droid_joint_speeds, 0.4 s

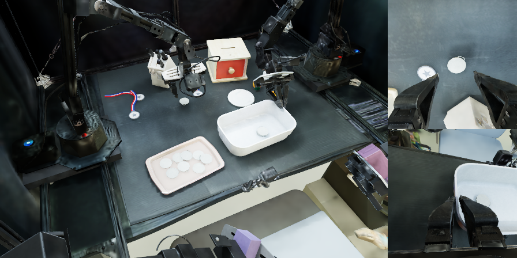R joints -10 12 46 71 65 -160, -144 -167 72, -86 8 -51, -3 98 20, 5. L joints 12 16 21 1 53 103, 89 92 42, 0 -1 -100, 3 100 -1, 58. Camera -635 377 680, 62 -28 -73, -41 -91 0

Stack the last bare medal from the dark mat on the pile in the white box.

[0.00, 0.00, 0.00, 0.00, 0.00, 0.00, 0.99, 0.00, -0.01, 0.00, 0.00, 0.01, 0.00, 0.07]
